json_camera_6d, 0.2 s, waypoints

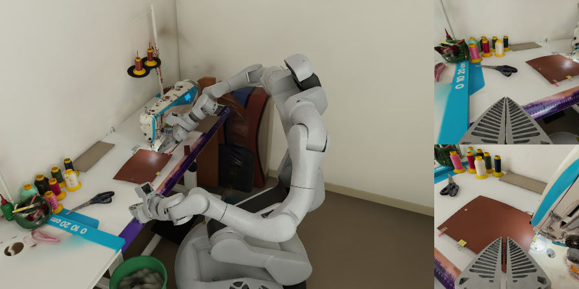R -279 29 1714, -69 65 32, -16 -57 80, 7. L -329 248 1342, -62 15 77, 67 -42 61, 0. Base. Camera 1057, 0 -83 -56
{"right": {"position": [-0.279, 0.029, 1.714], "rotation": [-0.705, -0.503, -0.500, -0.164, -0.571, 0.804], "gripper": 0.007}, "left": {"position": [-0.329, 0.248, 1.342], "rotation": [-0.417, -0.894, -0.163, 0.666, -0.423, 0.614], "gripper": 0.000}, "base": [0.000, 0.000, 0.000]}

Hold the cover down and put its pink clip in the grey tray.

{"right": {"position": [-0.264, 0.020, 1.727], "rotation": [-0.698, -0.524, -0.489, -0.137, -0.572, 0.809], "gripper": 0.000}, "left": {"position": [-0.328, 0.248, 1.342], "rotation": [-0.425, -0.891, -0.159, 0.664, -0.426, 0.615], "gripper": 0.000}, "base": [0.000, 0.000, -0.001]}
